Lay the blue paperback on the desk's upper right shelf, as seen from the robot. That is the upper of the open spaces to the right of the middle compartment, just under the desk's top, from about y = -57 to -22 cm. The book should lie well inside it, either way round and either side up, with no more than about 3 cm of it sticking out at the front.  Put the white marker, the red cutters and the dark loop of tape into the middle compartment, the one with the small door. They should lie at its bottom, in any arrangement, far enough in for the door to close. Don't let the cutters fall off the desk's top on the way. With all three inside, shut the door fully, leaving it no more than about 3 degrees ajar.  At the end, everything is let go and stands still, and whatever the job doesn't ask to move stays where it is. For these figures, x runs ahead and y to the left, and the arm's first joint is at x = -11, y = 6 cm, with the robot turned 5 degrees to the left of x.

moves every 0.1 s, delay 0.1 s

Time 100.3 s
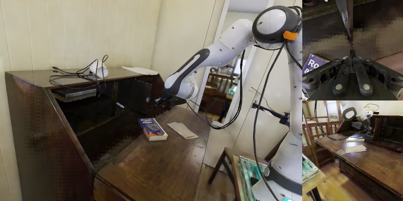C519 R521592478459584537567500574000e604471391

R507503540500476501500
R507505547499474501500
R495505549498474502500
R483505548498474503500
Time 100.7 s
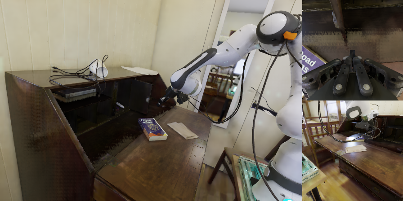C519 R526591486453584528548498588000e616473400

R465505541498477504500
R452505535499480504500
R451506528499484504500
R455507524499487503500
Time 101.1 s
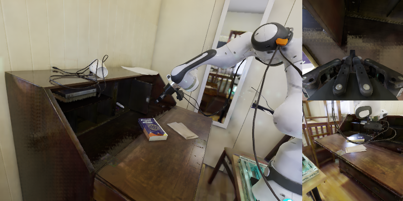C519 R518590495446583515525498597000e620481411

R469508520498492502500
R483508517498496501500
R493508515
R498508513
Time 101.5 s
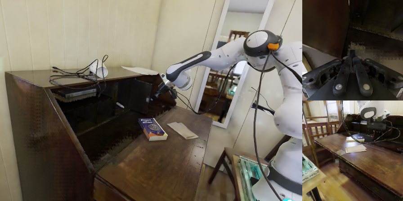C519 R510591498443581512518499598000e618487415

R499507511
R500507509
R500506509
R500504507
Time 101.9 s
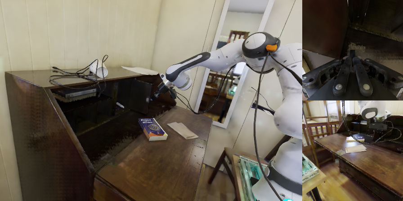C519 R510592499443582510517499599000e618489416

R501502505
R500500502
hold
R500498498
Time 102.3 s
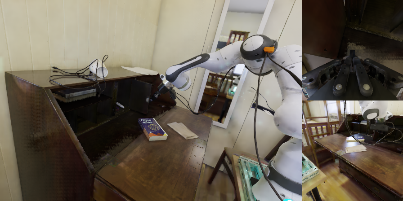C519 R510593501443582510517500598000e618491417

R500499498
R501499498
R502499499
R502499499
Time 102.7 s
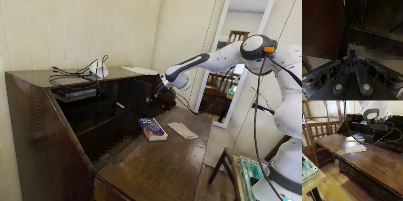C519 R510593501443582510518500598000e618491417

R502499499
R502498499
R502498499
R499498493
R497499487
R495500481
R495501477
R494500474501502500500
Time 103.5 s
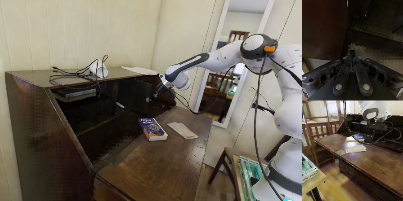C519 R508593497444582509517501599000e617489416

R493499473501504501500
R490499469501510502500
R486499464501515502500
R482499461502514503500
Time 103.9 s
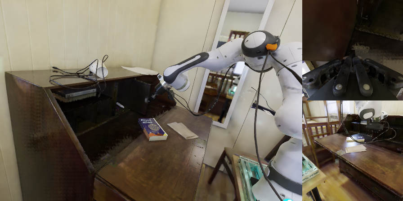C519 R504593490444582512523501597000e614487413

R479499459502510503500
R476498462502506503500
R475498467501504503500
R472499474501504503500
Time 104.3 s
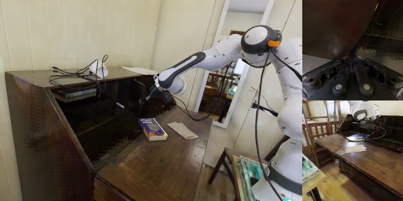C519 R495592478443581517529500596000e608484408

R469500478501503504500
R464500483502503504500
R460500488502503504500
R456500496502503505500
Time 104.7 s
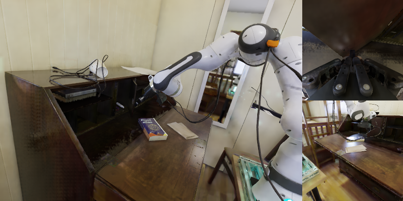C519 R487592472442580518529500596000e602484405

R452501501501502505500
R455504508501502506500
R459508512500502505500
R467510515500502504500
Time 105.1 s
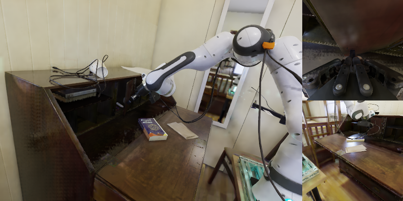C519 R475590470440578520530499595000e595487403

R472511515499502504500
R476510513499501503500
R478510512498501502500
R484510509
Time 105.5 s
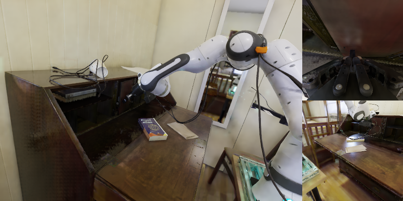C519 R468590473439576521531498595000e591491403

R488510507
R492510504
R495510503
R496510503
